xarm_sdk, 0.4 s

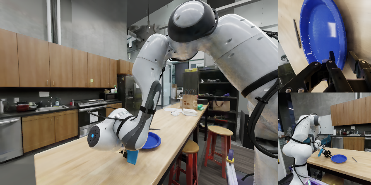R 507 -43 32, 11 -83 -55, -7 54 -84, 31. Camera 151 391 393, 61 -79 -6, -79 -62 2
arm.set_servo_cartesian([507.3, -43.2, 31.8, -123.3, 0.2, -172.7])
arm.set_gripper_position(297)

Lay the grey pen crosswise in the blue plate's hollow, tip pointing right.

arm.set_servo_cartesian([508.2, -38.2, 70.3, -131.5, -0.1, -170.8])
arm.set_gripper_position(301)
